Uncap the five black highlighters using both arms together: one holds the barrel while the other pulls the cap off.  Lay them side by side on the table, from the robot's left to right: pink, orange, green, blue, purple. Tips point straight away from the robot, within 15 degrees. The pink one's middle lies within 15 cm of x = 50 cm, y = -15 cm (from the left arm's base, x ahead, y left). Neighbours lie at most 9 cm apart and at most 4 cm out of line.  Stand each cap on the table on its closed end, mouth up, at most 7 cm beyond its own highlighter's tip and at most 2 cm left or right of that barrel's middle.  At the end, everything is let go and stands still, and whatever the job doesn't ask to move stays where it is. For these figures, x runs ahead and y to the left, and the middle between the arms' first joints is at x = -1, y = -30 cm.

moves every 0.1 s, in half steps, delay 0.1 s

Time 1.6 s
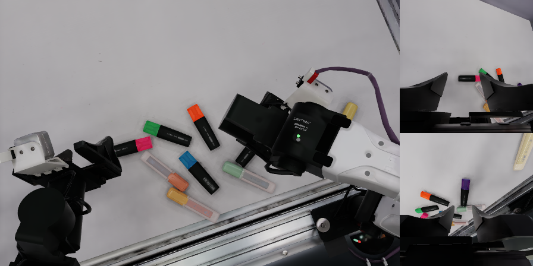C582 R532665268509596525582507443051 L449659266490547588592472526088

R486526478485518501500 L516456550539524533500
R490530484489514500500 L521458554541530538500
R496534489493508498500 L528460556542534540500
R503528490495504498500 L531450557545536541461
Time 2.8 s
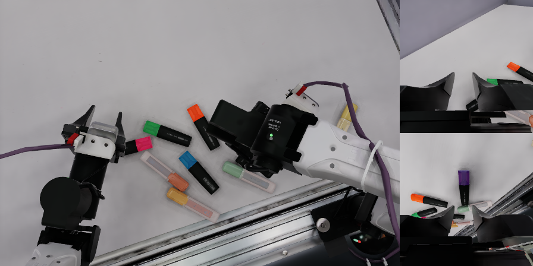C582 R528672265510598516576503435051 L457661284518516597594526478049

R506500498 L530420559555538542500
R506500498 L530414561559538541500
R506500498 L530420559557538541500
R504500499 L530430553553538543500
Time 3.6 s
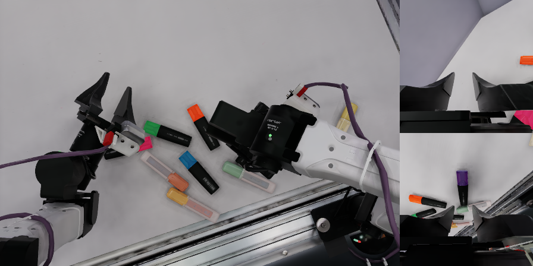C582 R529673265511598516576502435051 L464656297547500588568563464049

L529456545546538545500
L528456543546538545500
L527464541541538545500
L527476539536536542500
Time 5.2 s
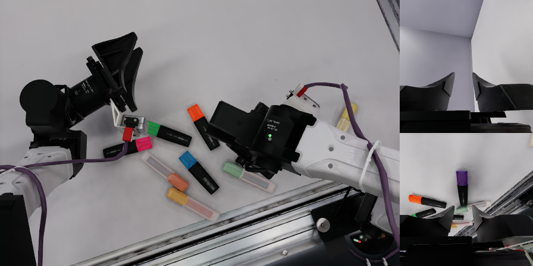C582 R529673264511598516576502435051 L474650312582504557507598483049

L495494510
L495492510
L495492510
L498494505
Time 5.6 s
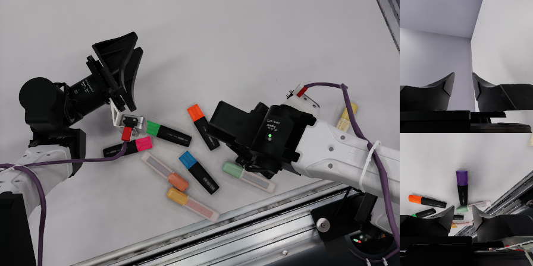C582 R529673264511598516576502435051 L474650313583504556506598484049

L499496503
hold
hold
R501504502
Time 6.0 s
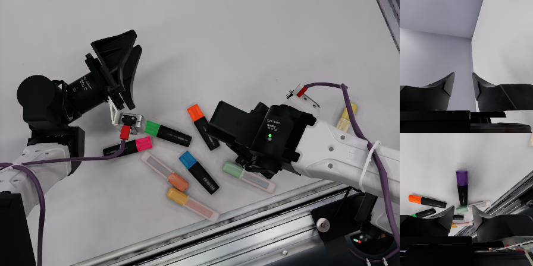C582 R529673264511598516576502435051 L474649313583504555506599484049

R501510504
R502516506500498500500
R504522505500496500500
R506524504
R504524505
R502522506
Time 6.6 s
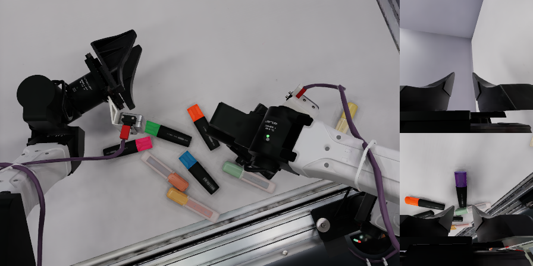C582 R529675264512598515576500435051 L474649313583504556506599484049

R500520506
R502522506
R502524506
R502522506
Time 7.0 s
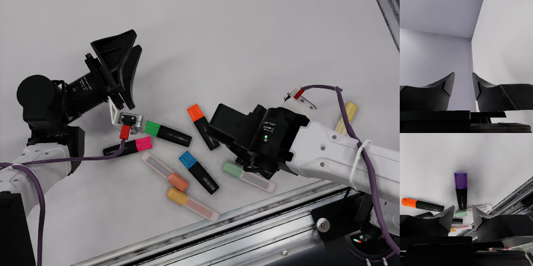C582 R529677264512598515577501436051 L474649313583504556506599484049

R502522506
R500522506
R502522506
R502524506
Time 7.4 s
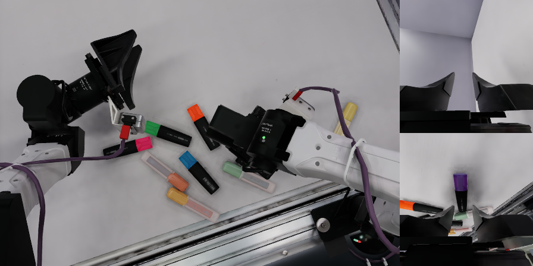C582 R529680264512598515577501436051 L474649313583504556506599484049

R502524506
R502522506
R502522506
R500500500500500500500
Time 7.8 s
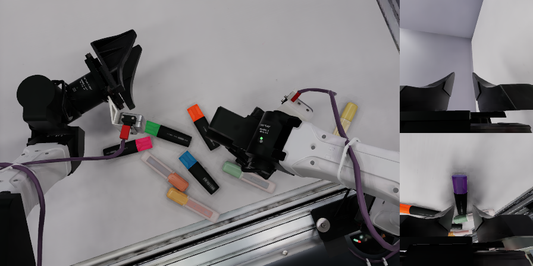C582 R529682264512598515577500436051 L474649313583504556506599484049

hold
R500498500
R501496502
R499494503
R499492503
R499492503
R499492503501500502460
R499492503501500502460
R499492503501500502470 L500500500500500500507
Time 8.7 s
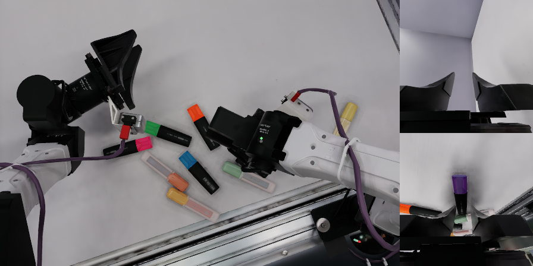C582 R529682264512598515577500436034 L474649313583504556506599484049

R499492503501500502485 L500500500500500500507
R499492503501500502485 L500500500500500500506
R497492503501500502485
R495482504
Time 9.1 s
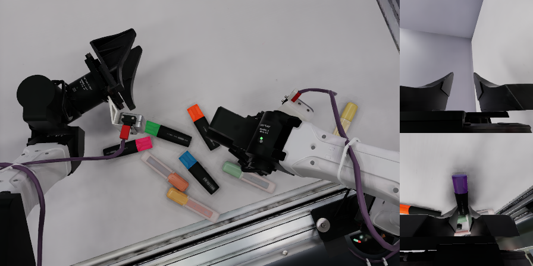C582 R530682264513598515577500436026 L474649313583504556506599484056

R494472502
R494444502
R496422501
R502428499
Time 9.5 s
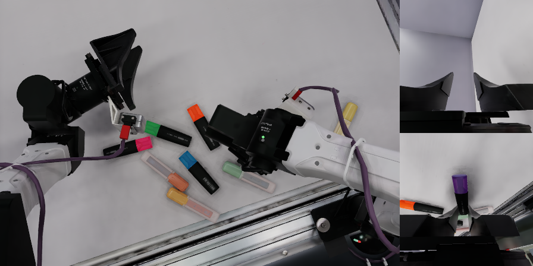C582 R529677264512598516577501436026 L474649313583504556506599484056

R498432505500494511490
R494442508500490519490
R480454520501484532490
R456460531501480544490
